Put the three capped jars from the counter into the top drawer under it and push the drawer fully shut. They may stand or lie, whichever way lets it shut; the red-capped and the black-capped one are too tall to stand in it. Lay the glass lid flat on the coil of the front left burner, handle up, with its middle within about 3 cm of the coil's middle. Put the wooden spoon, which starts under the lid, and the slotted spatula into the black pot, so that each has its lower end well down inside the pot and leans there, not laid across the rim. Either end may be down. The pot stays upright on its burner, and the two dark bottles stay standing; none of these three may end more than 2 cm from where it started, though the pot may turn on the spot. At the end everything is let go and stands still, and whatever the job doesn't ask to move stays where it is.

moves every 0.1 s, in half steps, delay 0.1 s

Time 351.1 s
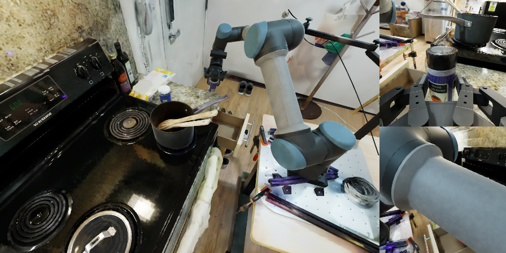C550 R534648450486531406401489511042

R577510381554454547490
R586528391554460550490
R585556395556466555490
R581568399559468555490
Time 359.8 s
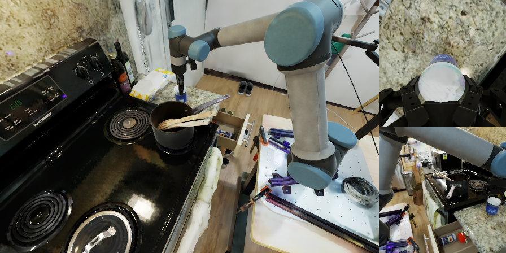C550 R492650438501600495519495402063

R646478470494474503490
R646478470496474501490
R645480468496474501490
R646482464496474501490
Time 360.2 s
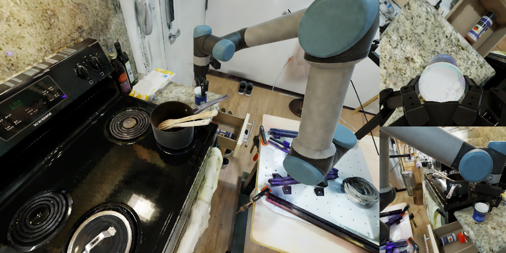C550 R522648432502599490537490408063

R643496458499472501490
R642510454500472503490
R621546455504472501490
R602572459506474503490
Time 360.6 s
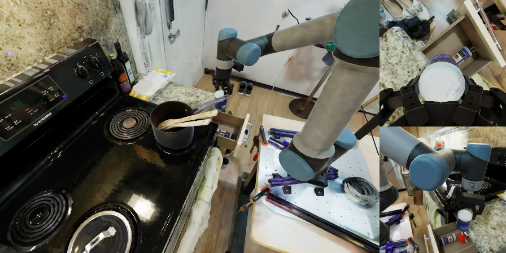C550 R544649425503599489551489414063

R566606470510474504490
R544620479511478509490
R523622492513482507490
R517612497510484504490
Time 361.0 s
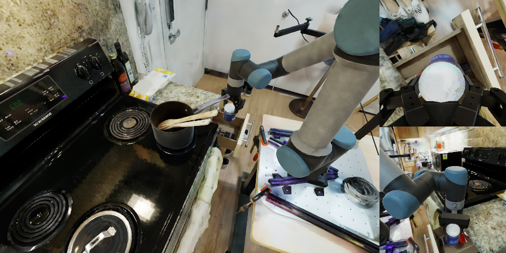C550 R556669419501600495563495423063

R510582502507488502490
R508562503504492501490
R504544504
R503542503
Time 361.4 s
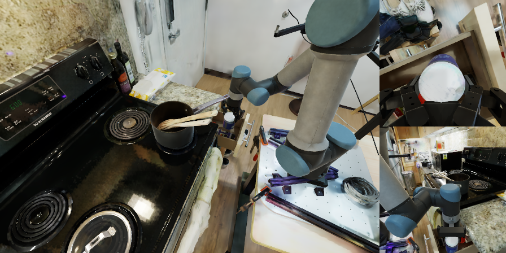C550 R558684419500600499569499427063

R501536501
R500532500
R501518501
R500506500
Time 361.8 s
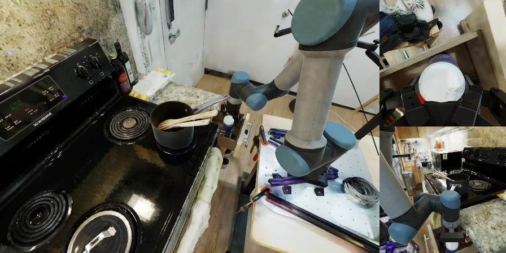C550 R558690419500600499569500428063

hold
hold
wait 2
R500498503503500500514
R500498503503500500512
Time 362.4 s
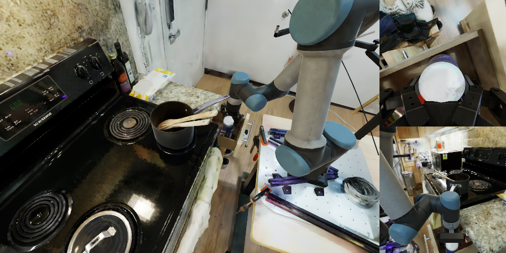C550 R558691419500600499569500428063

R501498501501500499512
R500498500500500500506
R500484500
R499470501
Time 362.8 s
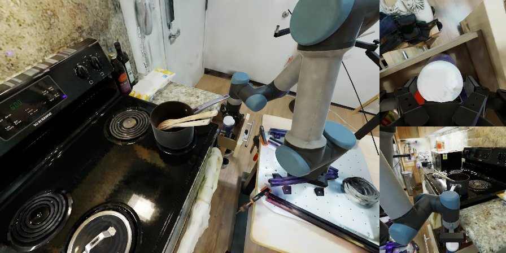C550 R558690419500600500569500428075

R501446501500502500500
R503434500
R517442500500514497500
R528460500502526493500
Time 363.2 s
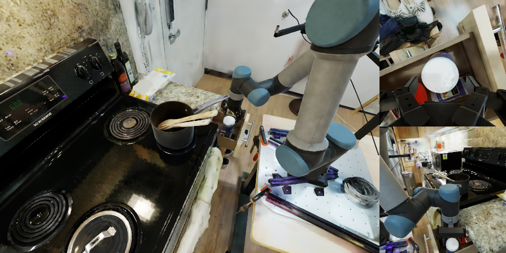C550 R559681419500600500568500427075

R555468499503548489460
R571464498503562486460
R599464493503578483460
R612468492503586480460
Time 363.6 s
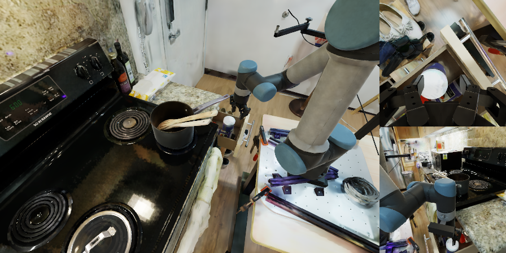C550 R569674419507600500543497410049

R619488490505592479460
R613504493506592480470
R591530496503580483485
R569540500502568487500
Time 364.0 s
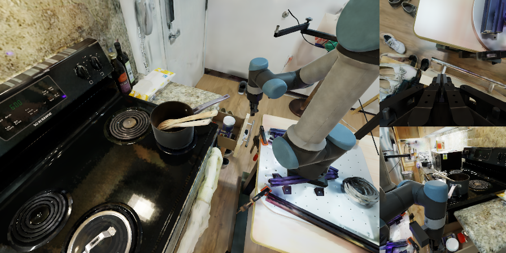C550 R589673417518598496488498401002

R540540501499544490500
R525532500500530494500
R511518500499512496499
R506510500
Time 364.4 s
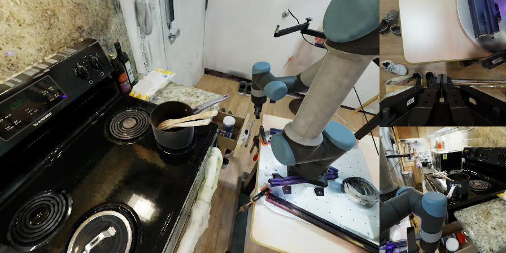C550 R597679418522597491460500408001

hold
hold
hold
R503512497
R506524497
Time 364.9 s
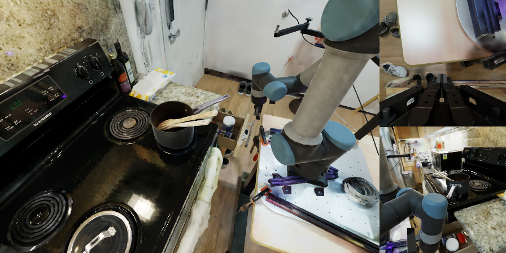C550 R597679418522597490460500409001

R509534497
R509538497
R503536497
R497534500501498501499
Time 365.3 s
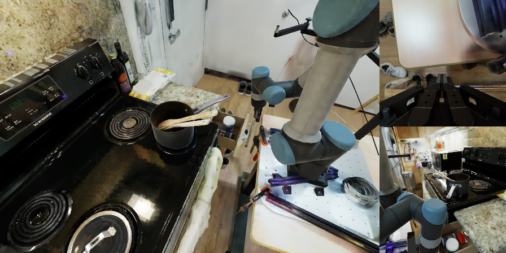C550 R598685417522597490460500409001

R484526507501498504499
R474520511501500507499
R452512519505500514499
R436510526511500523499
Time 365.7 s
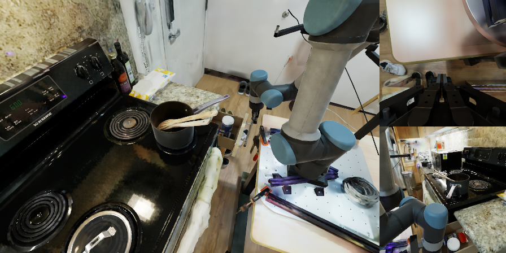C550 R595689419519598491460500408001

R417508536515500533499
R409510538515500536499
R403508541515500538499
R403508541515498538499
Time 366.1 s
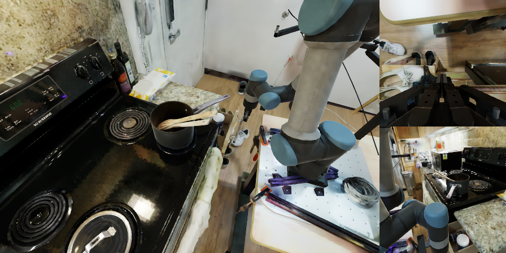C550 R581691425501600500460500408001

R405506542515500538499
R405508542516500537499
R407506540515500536499
R412506538516500534499
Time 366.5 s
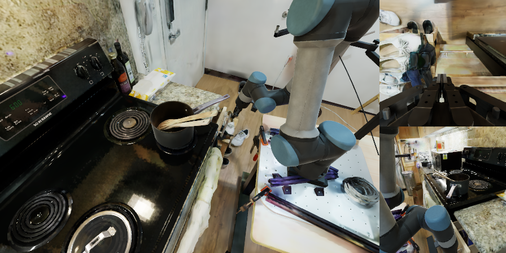C550 R564692432477597510460500408001

R429504530512500527499
R444502523508500520499
R463500516504498513499
R469500514504498510499
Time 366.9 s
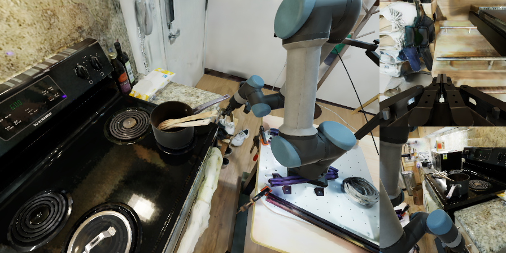C550 R552693437463591516460500409001

R482500507
R490500504
hold
hold
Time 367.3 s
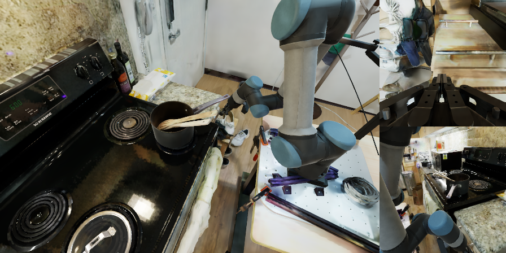C550 R549693438460590518460500408001

hold
R496500501
R496500501
R496500501
R496500501
R496500501
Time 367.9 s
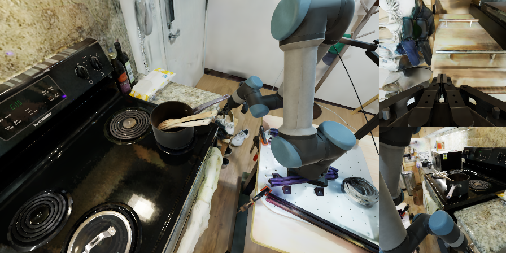C550 R549693439459590518460500408001

hold
R499500501
R497500500
R496500501
hold
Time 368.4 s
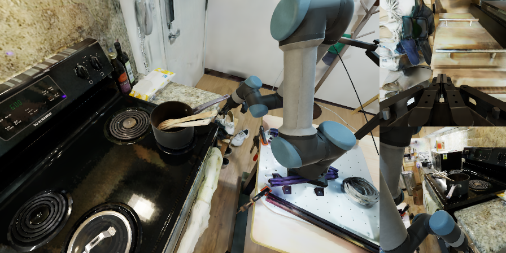C550 R548693439459590518460500408001

R497500503
hold
R497500503
R500500500
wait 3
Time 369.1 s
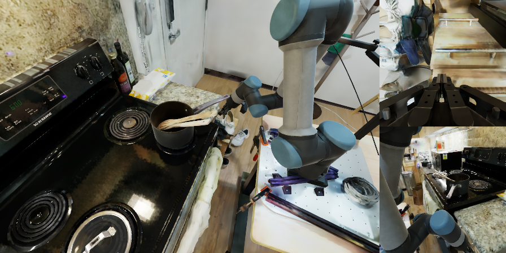C550 R548693439459590517460500408001

hold
R510494496
R521486490
R541460482496500490540
R554440478493500482540
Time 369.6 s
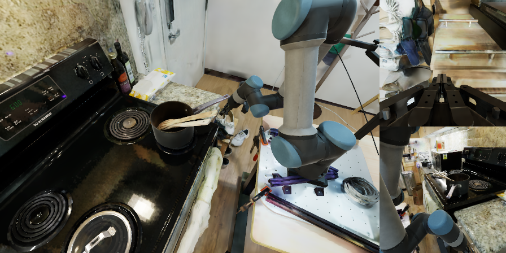C550 R550691438460590517460500408002

R558422477489500474540
R558420477489502474540
R543436484490502479540
R531456489496500484540
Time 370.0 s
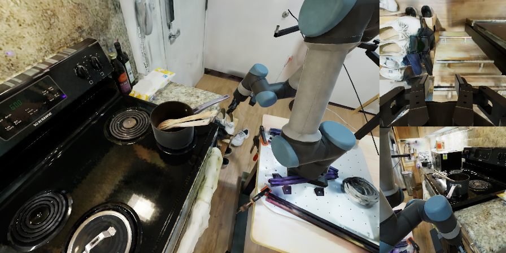C550 R559679433473596511460499408047

R513482496499500493532
R507492499500500497519
R503498500500500500507
hold
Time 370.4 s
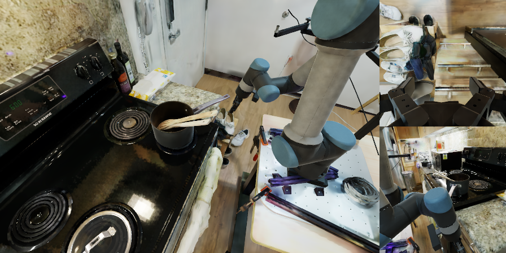C550 R562675433478597510460500408085

hold
hold
hold
hold
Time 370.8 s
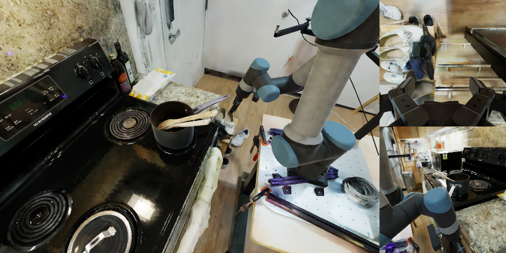C550 R562675433477597510460500408085

hold
hold
hold
hold
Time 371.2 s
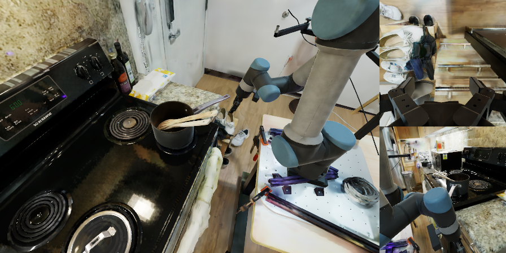C550 R562675433478597510460500408085

hold
hold
hold
hold
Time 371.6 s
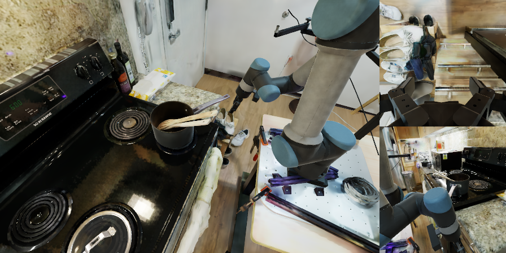C550 R562675433478597510460500408085

hold
hold
hold
hold
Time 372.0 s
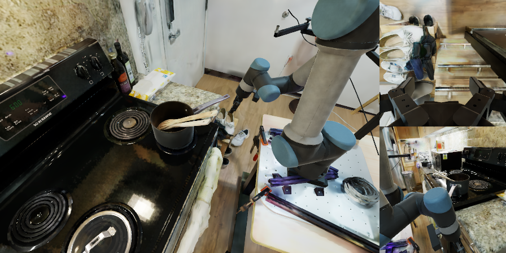C550 R562675433478597510460500408085

done
